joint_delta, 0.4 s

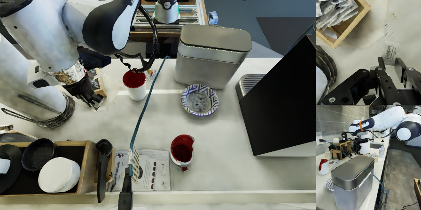R joints -3 55 -27 -57 24 112 -6, 755 -245 89, 5 -2 -100, 37 93 0, 24. Camera 982 5 557, -46 -3 -89, -6 100 0

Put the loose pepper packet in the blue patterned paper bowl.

R551423483393498514564486
